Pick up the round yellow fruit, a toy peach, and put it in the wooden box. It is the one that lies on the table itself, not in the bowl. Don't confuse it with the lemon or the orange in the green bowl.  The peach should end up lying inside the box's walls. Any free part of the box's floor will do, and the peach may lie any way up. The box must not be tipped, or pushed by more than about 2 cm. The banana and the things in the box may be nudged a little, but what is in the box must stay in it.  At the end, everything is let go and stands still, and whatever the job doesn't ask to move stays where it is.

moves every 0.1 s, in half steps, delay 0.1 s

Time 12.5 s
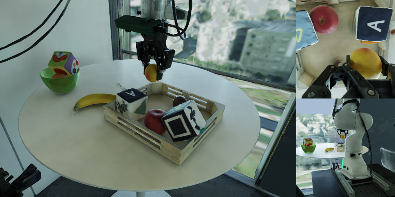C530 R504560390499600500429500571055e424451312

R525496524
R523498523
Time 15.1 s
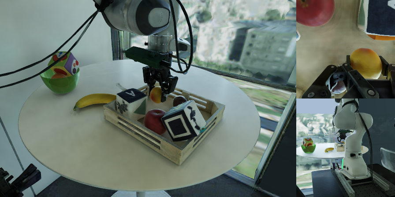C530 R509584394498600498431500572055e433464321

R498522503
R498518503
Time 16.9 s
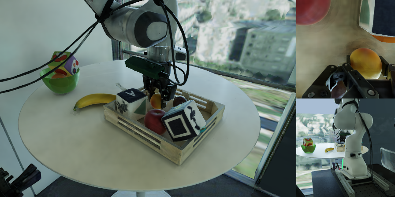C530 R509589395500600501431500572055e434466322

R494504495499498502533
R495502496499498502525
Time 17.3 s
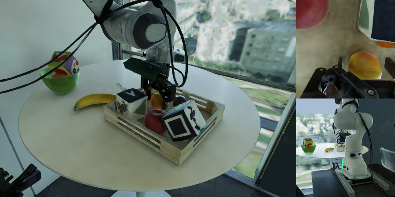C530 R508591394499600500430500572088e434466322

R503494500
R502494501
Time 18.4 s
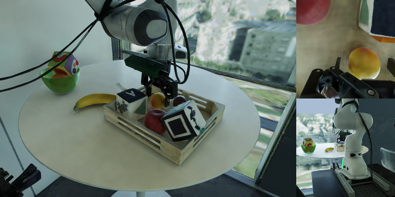C530 R509585395500600501430499571087e433464320

R493364492
R493358490
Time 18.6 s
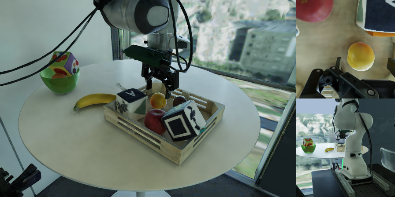C530 R509575395500600502430499571087e431460318

R494374488
R496392489
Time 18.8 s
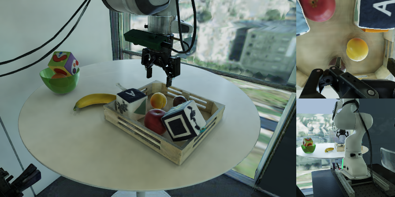C530 R509564396500600502430498571087e428456315

R497434488
R499472489
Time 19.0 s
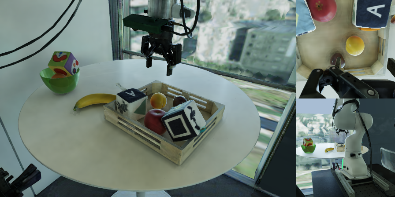C530 R509556396500600502430498571087e426454314

R501498488494502501500
R503510490493502500500
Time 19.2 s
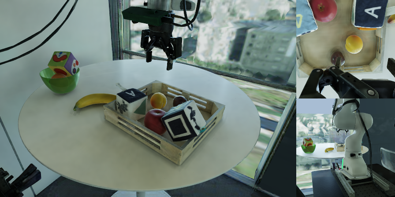C530 R508554395499600502430498571087e426453313

R503510490493502500500
R504510491494502498500
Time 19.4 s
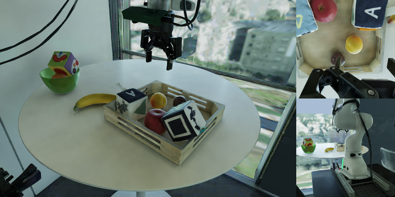C530 R508554395499600502430498571087e426453313

R505510494
R505508496
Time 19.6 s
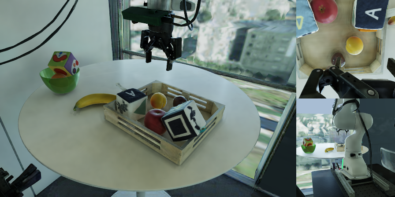C530 R508555394499600501429499571087e426453313

R503506500
hold
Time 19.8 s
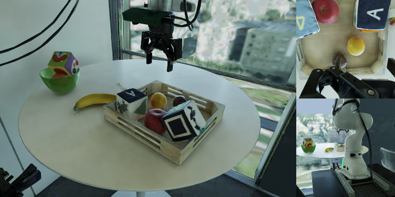C530 R509556394500600500430500571087e426454313

hold
R500498503
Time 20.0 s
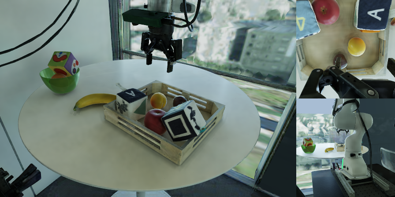C530 R508556394500600500430500572087e426454313

R500498503
hold
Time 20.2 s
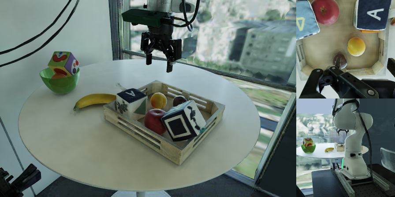C530 R508556394500600499430500572087e426454314

hold
hold
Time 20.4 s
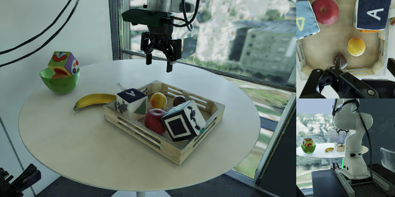C530 R508556394500600499430500572087e426454314

hold
hold
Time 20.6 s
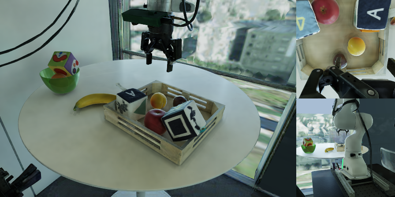C530 R509556394500600500430501572087e426454314

hold
hold
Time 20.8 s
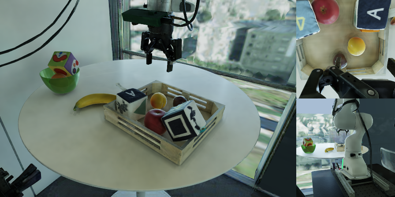C530 R509556394500600500430501572087e426454314

hold
hold
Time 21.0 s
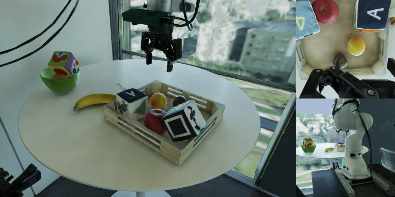C530 R509556394500600500430501572087e426454314

hold
hold
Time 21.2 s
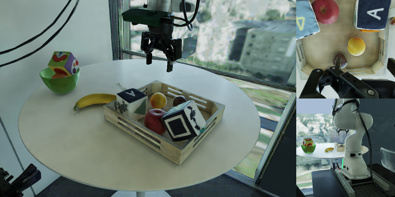C530 R509556394500600500430501572087e426454314

hold
hold
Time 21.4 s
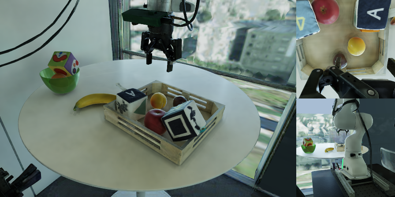C530 R509556394500600500430501572087e426454314

done
